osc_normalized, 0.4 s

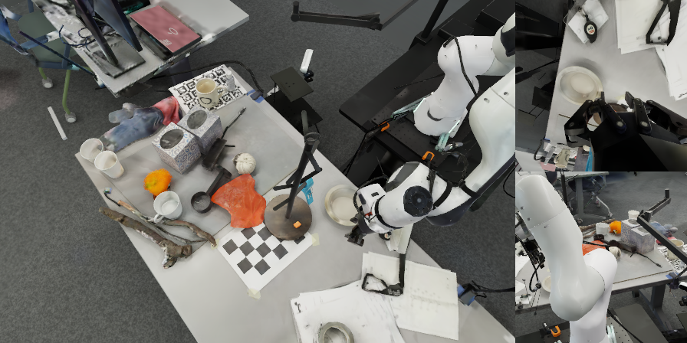R 583 64 108, 4 -22 -98, 92 39 -5, 51. Camera 1023 101 1128, -31 -34 -89, -73 68 0

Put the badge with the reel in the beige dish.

[-0.290, 0.278, 0.041, 0.172, 0.105, 0.341, -0.16]
